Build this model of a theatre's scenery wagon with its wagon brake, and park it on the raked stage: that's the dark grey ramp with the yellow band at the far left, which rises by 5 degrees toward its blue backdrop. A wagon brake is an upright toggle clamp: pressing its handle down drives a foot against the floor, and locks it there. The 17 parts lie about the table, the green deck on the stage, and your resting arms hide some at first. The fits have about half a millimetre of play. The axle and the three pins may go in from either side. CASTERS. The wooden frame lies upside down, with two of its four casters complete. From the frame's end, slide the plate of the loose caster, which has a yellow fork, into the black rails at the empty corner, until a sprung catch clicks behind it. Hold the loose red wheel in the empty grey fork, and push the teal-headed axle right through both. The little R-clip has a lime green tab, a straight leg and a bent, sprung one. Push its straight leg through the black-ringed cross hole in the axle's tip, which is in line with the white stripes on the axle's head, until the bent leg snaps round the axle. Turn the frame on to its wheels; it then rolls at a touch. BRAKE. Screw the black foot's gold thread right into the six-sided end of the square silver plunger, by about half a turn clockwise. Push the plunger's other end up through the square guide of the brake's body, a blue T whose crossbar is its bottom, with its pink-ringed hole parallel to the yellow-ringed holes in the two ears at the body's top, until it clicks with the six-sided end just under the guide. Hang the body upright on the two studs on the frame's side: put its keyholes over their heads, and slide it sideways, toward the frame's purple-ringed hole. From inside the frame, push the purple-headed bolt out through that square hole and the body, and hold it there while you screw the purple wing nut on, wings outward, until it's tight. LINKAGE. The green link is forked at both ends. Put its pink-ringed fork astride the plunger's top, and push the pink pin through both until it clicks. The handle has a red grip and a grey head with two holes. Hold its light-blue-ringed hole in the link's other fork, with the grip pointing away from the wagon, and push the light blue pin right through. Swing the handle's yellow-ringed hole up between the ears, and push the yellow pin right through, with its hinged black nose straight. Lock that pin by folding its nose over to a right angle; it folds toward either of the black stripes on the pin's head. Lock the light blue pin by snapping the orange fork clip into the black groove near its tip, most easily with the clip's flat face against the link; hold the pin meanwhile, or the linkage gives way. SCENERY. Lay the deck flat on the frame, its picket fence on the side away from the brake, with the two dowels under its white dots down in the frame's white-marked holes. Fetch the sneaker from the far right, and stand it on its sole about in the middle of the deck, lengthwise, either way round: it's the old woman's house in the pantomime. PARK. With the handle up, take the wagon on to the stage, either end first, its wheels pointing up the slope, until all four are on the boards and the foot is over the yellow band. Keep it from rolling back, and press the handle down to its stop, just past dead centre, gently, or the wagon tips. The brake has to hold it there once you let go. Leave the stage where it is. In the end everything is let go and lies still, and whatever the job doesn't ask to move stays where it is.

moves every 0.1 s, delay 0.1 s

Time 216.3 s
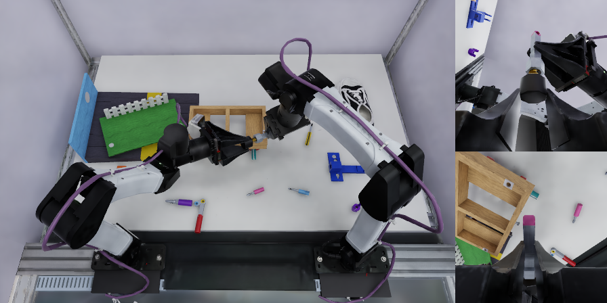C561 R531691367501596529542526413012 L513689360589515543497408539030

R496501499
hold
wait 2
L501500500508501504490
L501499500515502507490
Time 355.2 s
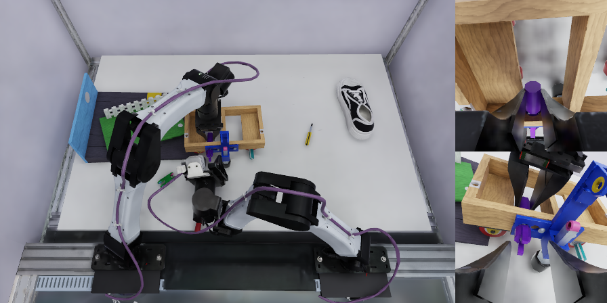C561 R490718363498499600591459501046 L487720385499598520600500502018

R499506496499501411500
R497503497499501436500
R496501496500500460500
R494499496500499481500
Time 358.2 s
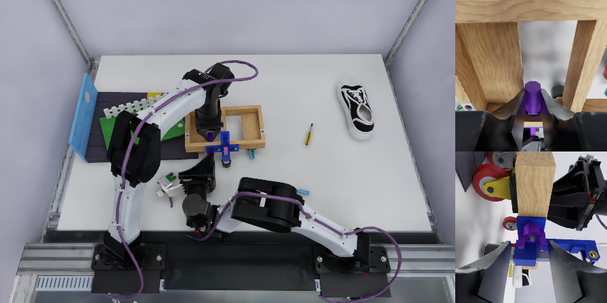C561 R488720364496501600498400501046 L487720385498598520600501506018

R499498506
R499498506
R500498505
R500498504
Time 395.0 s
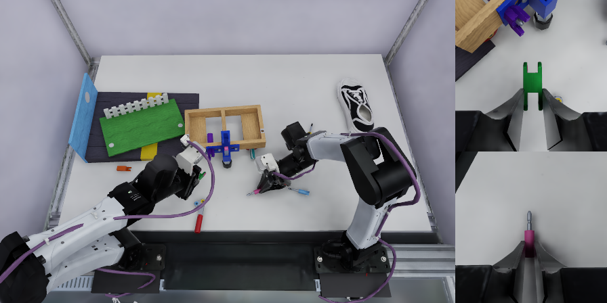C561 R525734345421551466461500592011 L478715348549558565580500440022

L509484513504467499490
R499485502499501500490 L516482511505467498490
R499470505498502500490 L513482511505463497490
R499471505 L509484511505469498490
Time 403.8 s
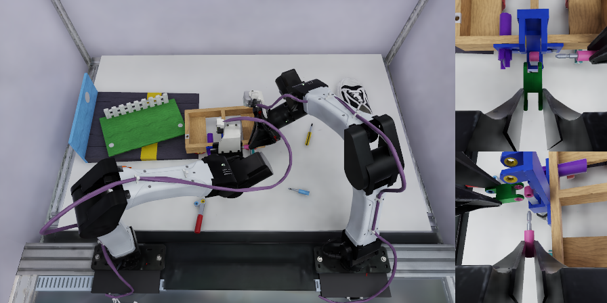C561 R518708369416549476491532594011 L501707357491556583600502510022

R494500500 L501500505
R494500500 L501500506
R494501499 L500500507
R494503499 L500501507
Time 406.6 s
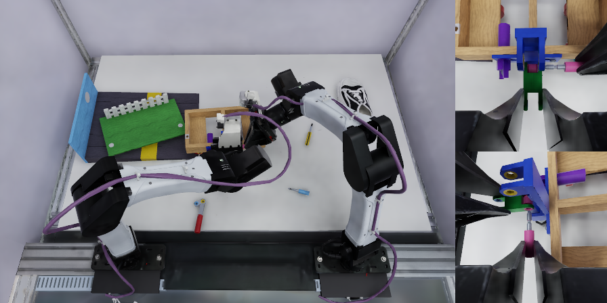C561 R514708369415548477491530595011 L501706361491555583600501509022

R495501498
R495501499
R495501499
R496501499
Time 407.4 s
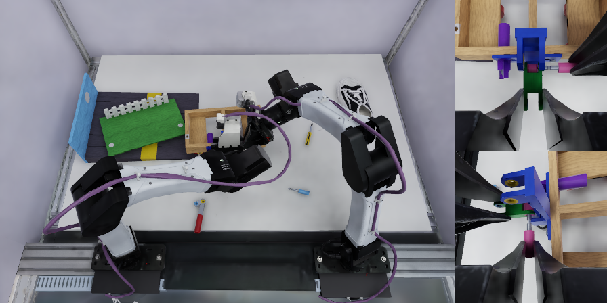C561 R512707369415548477491530595011 L501706361491555583600501509022

R498502499
R499502499
R499502499
hold
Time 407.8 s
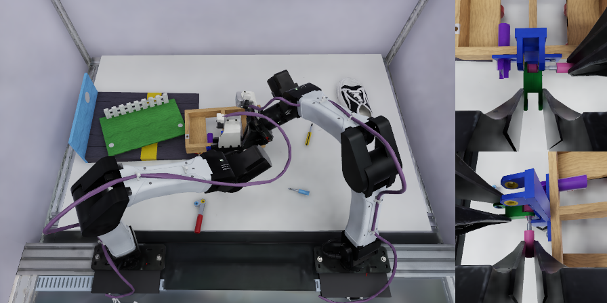C561 R512708369415548477491530595011 L501706361491555583600501509022

hold
hold
hold
hold
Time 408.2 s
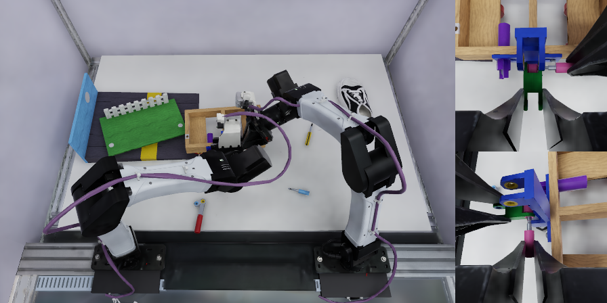C561 R512708369415547477491530595011 L500707361491555583600502509022

R499500499 L501499500
R499500499500500501490 L503499500501500499490
R499499499500499502490 L504499500
R499499499 L505498500501500498490
R498498499500499503490 L506498500501500497490
R498498498501499503490 L508497500501501496490
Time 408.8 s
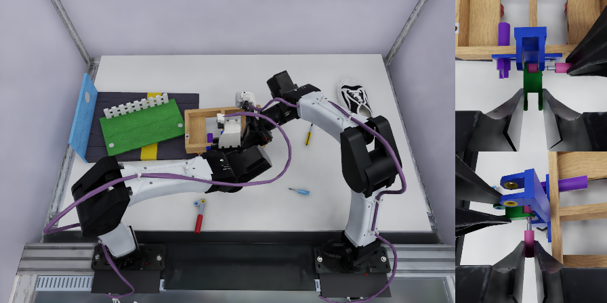C561 R511708369415547477490530595011 L500707361491555583600502509022

R496498498501499503490 L508497500501501496490
R495497498 L508497500501501496490
R494497498 L508497500501500496490
R492497498 L508497500501501496490
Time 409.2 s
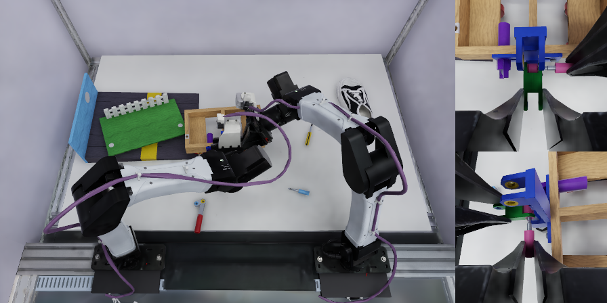C561 R511708369415547477490529595011 L500707361491555583600502509022

R491497498 L508497500501500496490
R489497498 L508497500501501496490
R488497498501498502490 L508497500501500496490
R487497498501498502490 L507497501501500496490
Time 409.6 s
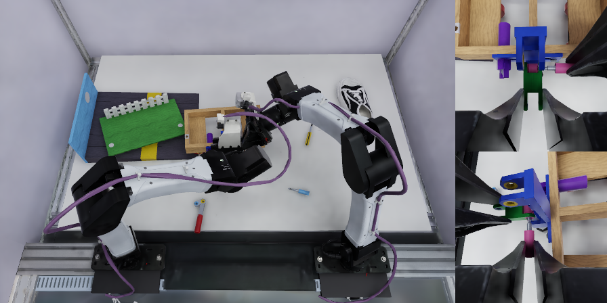C561 R511708369414546477492531595011 L500707361491555583600502509022

R486497498502497502490 L507497501501500496490
R485497498502497502490 L507497501501500496490
R485497498502497502490 L508498501501500496490
R486497498502497502490 L508498501500500495490
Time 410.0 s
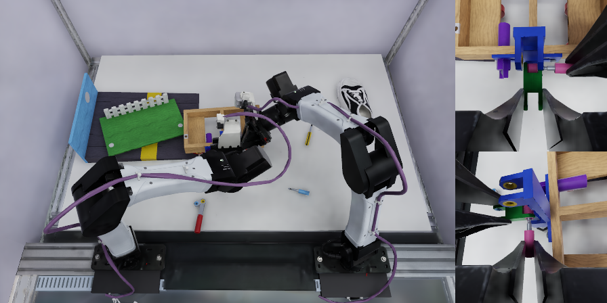C561 R510708368414547478492531595011 L500707361490555583599504510022

R487497498502497503490 L509498501500501495490
R488497498502497503490 L510498501500501495490
R489498498502497502490 L508498501500500495490
R490499498502497502490 L506498501500500496490
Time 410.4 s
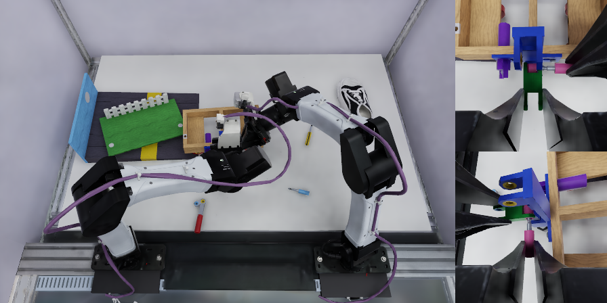C561 R510708368414547478492531595011 L499707361489555583599504510022

R491499499502497502490 L504499501500500497490
R492500499502498501490 L502499501500500498490
R492500499502498501490 L503499501
R491500499502498501490 L503499501
R491500499502497501490 L503499501
R491500499502497501490 L503499501
R491500499502497501490 L503499501
R492500499502498501490 L504499500
R492500499502498501490 L504499500
R491500499502497501490 L503499500
R491500499502497501490 L503499501
R492499499502497502490 L505498501500501497490
R493498498503497503490 L508498500500501496490
R493498498503497504490 L510497500500501495490
R494498498503497504490 L512497500500502494490
R494497498503496505490 L513496500500502493490
R495496497503496505490 L515496500500502492490
R493496497503496505490 L515496501500502492490
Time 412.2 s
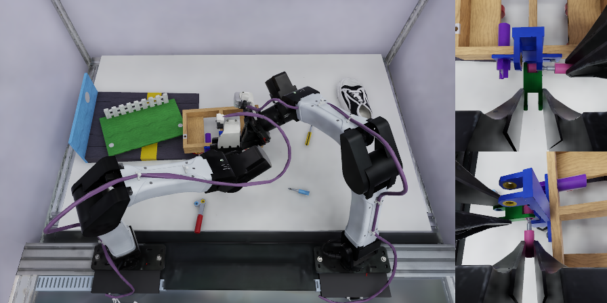C561 R510708369414547478492531595011 L499707361489555583599504510022

R491496497502496505490 L514496501501502492490
R490496497502496505490 L514495501501501492490
R489496497502496505490 L514495501501501492490
R487496497502496505490 L514496501501501492490
R486496497502497505490 L514496501501502492490
R484496497502496505490 L514496501501502492490
R483496497502496505490 L515496500501502492490
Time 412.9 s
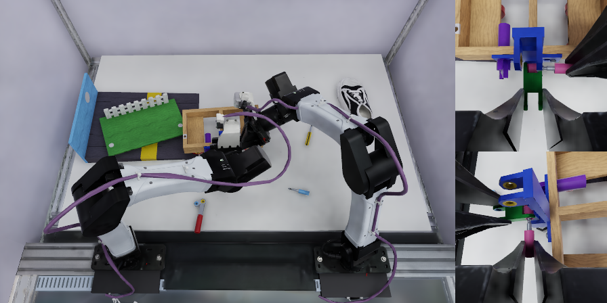C561 R510708369414546478492530595011 L499707361489555583599504510022

R482496496503496505490 L515496500501502492490
R484496497502497504490 L512496500500502493490
R488496497500497504490 L509496500501501495490
R489496496500497504490 L509496499501501495490
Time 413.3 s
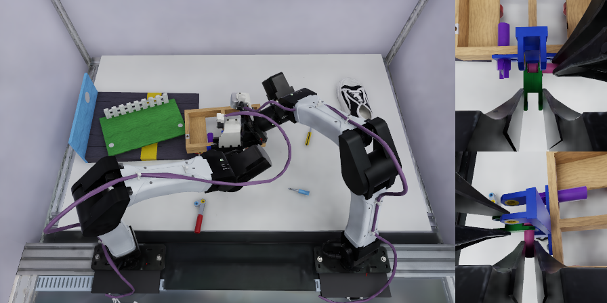C561 R508708369414546479492528596011 L501707362491555583600501509022

R489496496500497504490 L509496499501501495490
R489496497500497504490 L509496499501501495490
R490497497500497504490 L506497499501501496490
R492498497500497503490 L503498499501500498490
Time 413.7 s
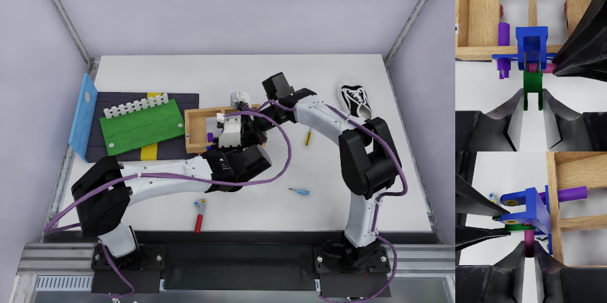C561 R508708369414546479492529595011 L501707362491555583600501509022

R492498497500497503490 L503498499
R493499497500498502490 L500498500500500499490
R494500498 L497499500501500501490
R494500498 L497499500
R494500498 L497499499
R494500498 L497499500
R494500498 L497499499
R495500498 L497499500
R495500498 L497499500
R495500498 L498499500
R495500498 L498499500
R495500498 L498499499
R496500498 L498499499
R496500498 L498499500
R497500499499499501490 L498499500
R499501499 L498500500500500501490
R500501500500500500490 L498500500
R501501501 L498500500
L498501499500500501519
L498501499500500501519
L498501500500500501517
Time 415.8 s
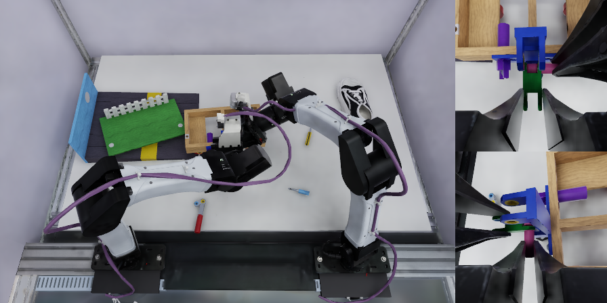C561 R507708368414546478491528596011 L502706362493554584600499509039

R504501502 L493502498499500504500
R505501502 L494498490499500504500
R504501502 L495493483499500504500
R504501502 L493490472496500504500
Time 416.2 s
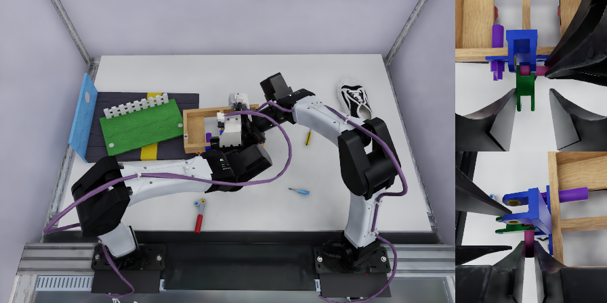C561 R506708368414546478491527596011 L502707361493555583600500508040

R504501502 L492485465494500503500
R508501502 L485490465488501502500
R511501501 L478498466482502502500
R520501502 L472509467476503503500
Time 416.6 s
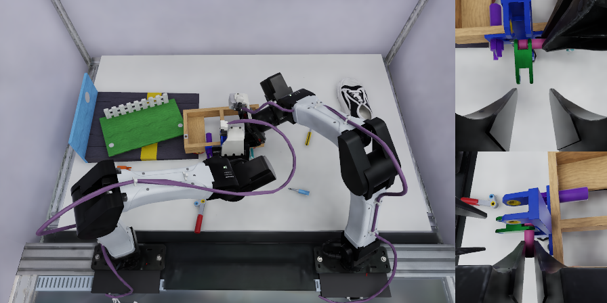C561 R507708368414546478491527596011 L502705353495560580600501505040

R528501502 L470518466473504504500
R533501503 L467525465471504506500
R536501503 L465529463469505507500
R537501502 L466528461469507507500
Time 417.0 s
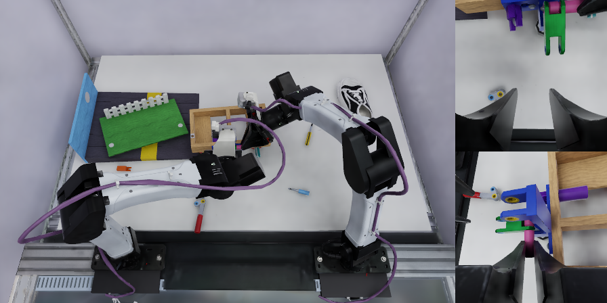C561 R513708369413545478490529595011 L498708345500576565600499501040

R537501502501500497490 L467527460469508507500
R531500502502500497490 L467525459469509507500
R525500502502500496490 L468524459469509506500
R516500502503500496490 L474517467476507506500
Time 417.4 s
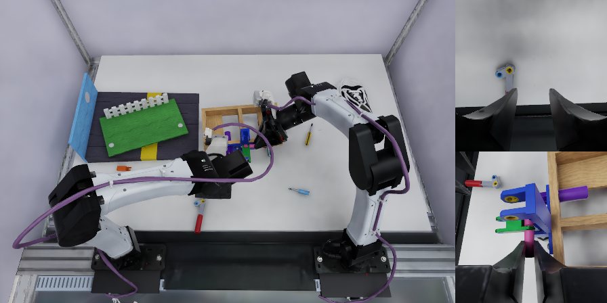C561 R523708370413544478491530595011 L491717336502591540600500495040

R510500502502499497490 L475515469477507505500
R507500502502500497490 L477512471479507505500
R506499503501500497490 L475513471479507505500
R506499503501501496490 L478510476484505505500
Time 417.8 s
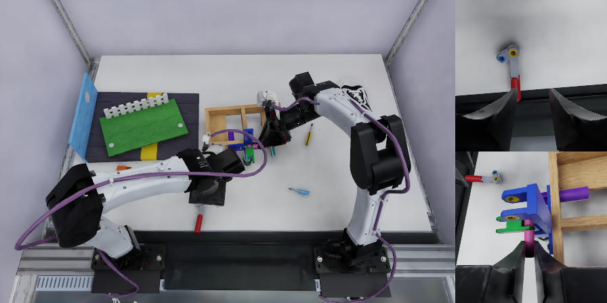C561 R524708370413544478490528595011 L488720331503597526600499491040

R506499503501501496490 L480508477485505505500
R505500502500501497490 L481506479487504505500
R504500502 L481506480487504505500
R503500502 L480507481487503506500
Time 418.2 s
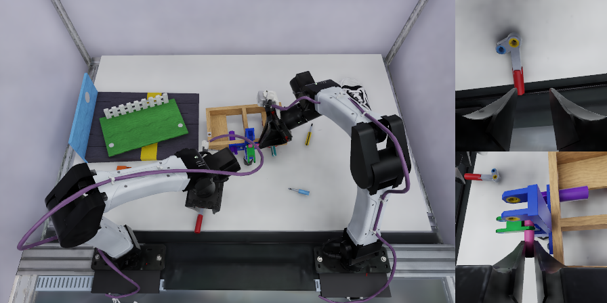C561 R525708370414546478491529595011 L486723327505599515599497487040

R501500502 L480506482488503506500
L480507482488503506500
L480508481487503506500
L481506483489503506500
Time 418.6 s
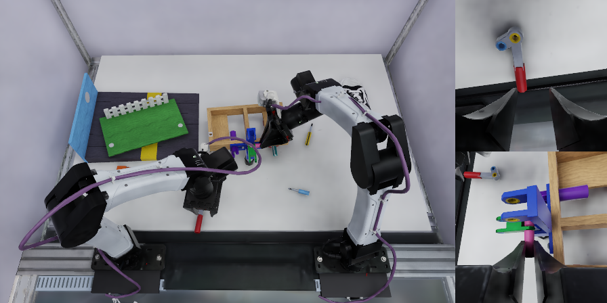C561 R526708370414547478491529595011 L485724325506599510599496486040

L483504485491502506500
L484503487492502507500
L484503488493501507500
L484503488493501507500
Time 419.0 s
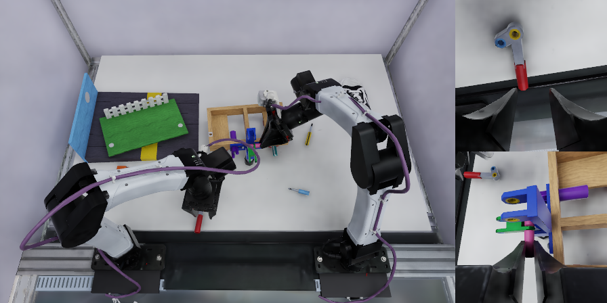C561 R526708370414547478491529595011 L485725324506600507599495485040

L484503489493501507500
L485503490494501506500
L488503492495500505500
L493501494497500503500
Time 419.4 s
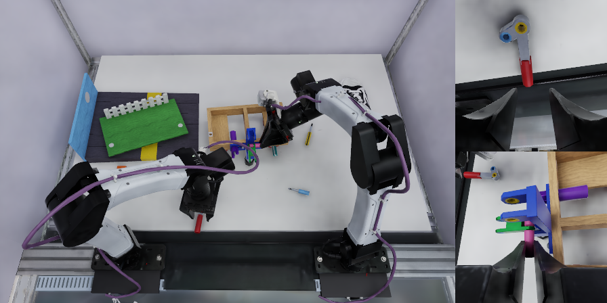C561 R526708370414547478491529595011 L482725322503600503599498484040

L497500497
hold
hold
L502500501
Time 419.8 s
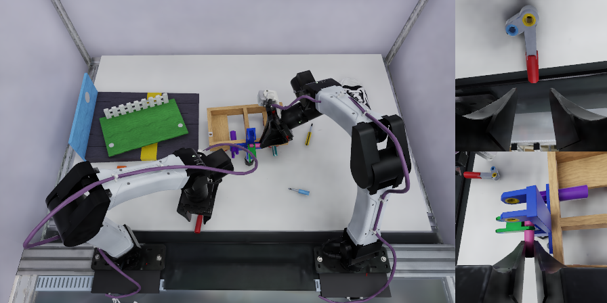C561 R526708370414547478491529595011 L480726321500600500599500484040

L502500501
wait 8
R500499500
R500499500500500500517
R500499500500500500517
R500499500500500500516
hold
R511492502
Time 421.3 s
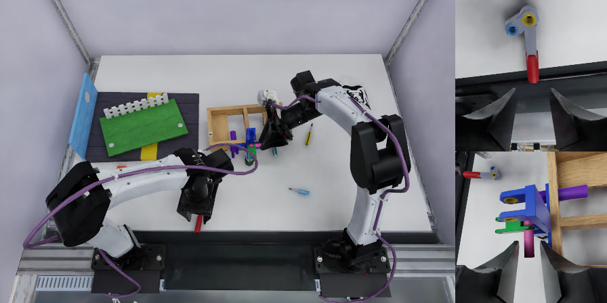C561 R526708370414547478491529595027 L480726321500600500599500484040

R522486504
R534491496502503497508
R542500483502506494508
R535507474502505493506
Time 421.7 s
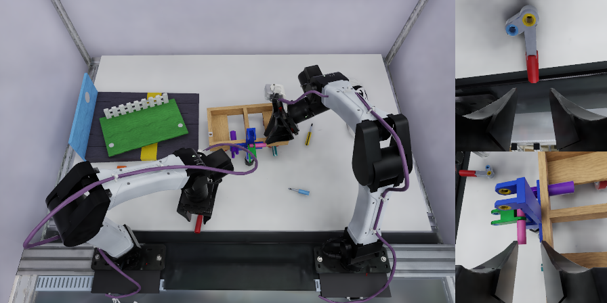C561 R533707374414548483495526596034 L480726321500600500599500484040

R530510465505506492500
R527512467509507491500
R529520464509509489500
R523516477507509491500
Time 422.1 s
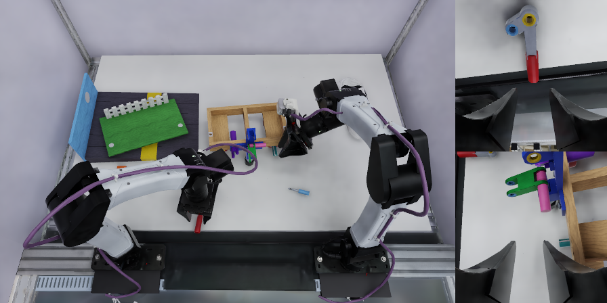C561 R542710361417555489503523597035 L480726321500600500599500484040

R523518480508510491500
R524521479508511491500
R528526472507512489500
R524519478507510491500
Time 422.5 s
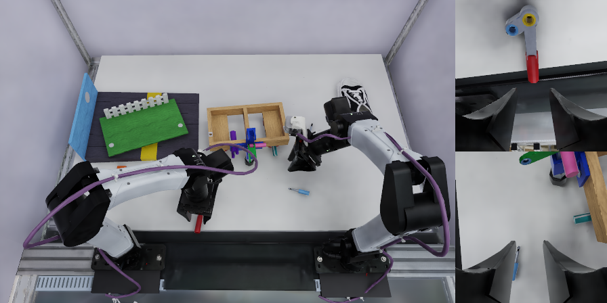C561 R548715353421562500513515598035 L480726321500600500599500484040

R521516484507509492500
R518516486505508493500
R518518483504508493500
R516515484503507494500
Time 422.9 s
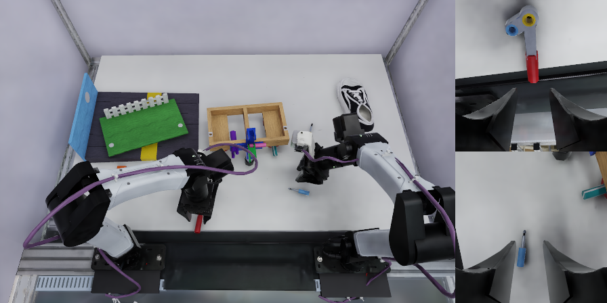C561 R553718349426566510520507598035 L481726321500600500599500484040

R514514487503506495500
R512513489502506495500
R510513490501505496500
R510512490500505496500
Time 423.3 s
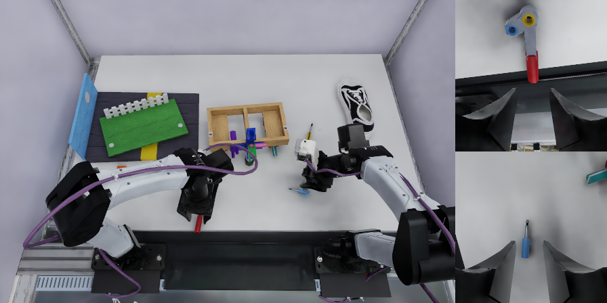C561 R556720346429568515524503597035 L481726321500600500599500484040

R509511490500504497500
R510512489500505497500
R508511490500504497500
R506510492500503497500
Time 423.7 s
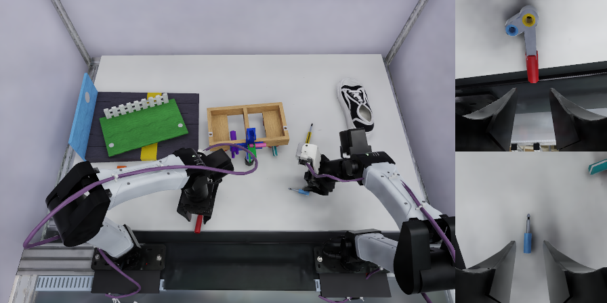C561 R558721345430570518526501596035 L481726321500600500599500484040

R504508494500502498500
R504508495
R503508494
R503508494
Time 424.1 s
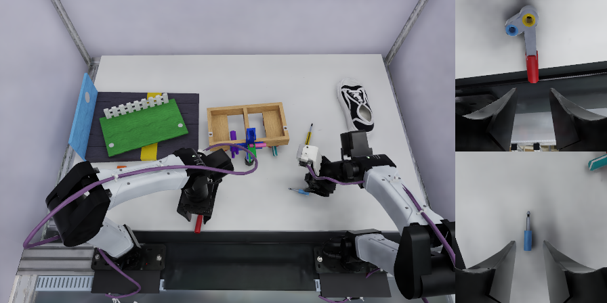C561 R558722344431570520527500596035 L481726321500600500599500484040

R503507495
R502504498
hold
hold
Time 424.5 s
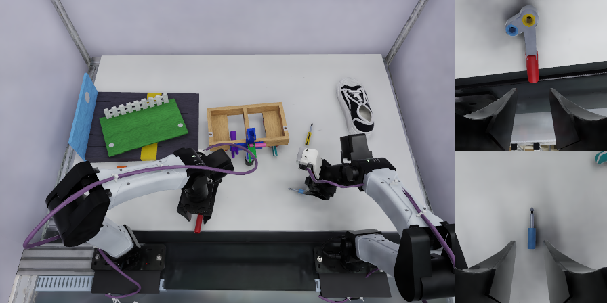C561 R559723343432571519528501596035 L481726321500600500599500484040

hold
hold
hold
R500508500 L500509500500499500500
R500515500499501500500 L500516500500498501500
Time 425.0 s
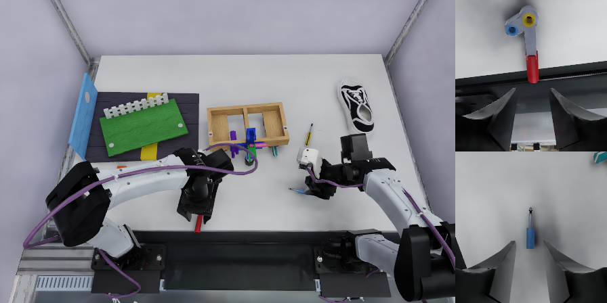C561 R559724343432571520528500596035 L481726321500600500599500484040

R500520501 L500521500
R500519502 L499522500500497501500
R500513505 L500517501501497500500
R500510505 L501513501
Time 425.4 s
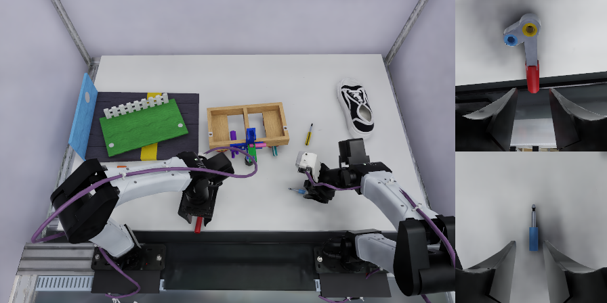C561 R559730342433571519529502596035 L480731321500600500599500485040

R500508505 L501512501
R500510503 L500513501
R500510502 L499514500
R500510502 L499513500
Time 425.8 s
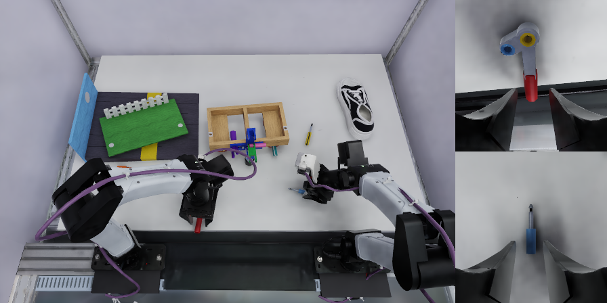C561 R559732343433571520530501596035 L481733321501600500599499486040

R500508502 L499511500
R499505502 L498507500
R499503502 L498505500
R499501501 L498504500
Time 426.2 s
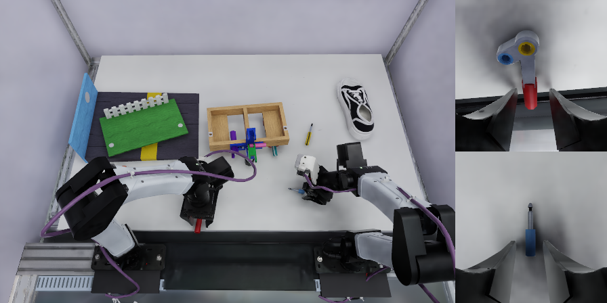C561 R559734343433571520530501595035 L481736321501600501599499486040

L497503499
R499502499 L497503499
R499502499 L497503499
R499502499 L497502500
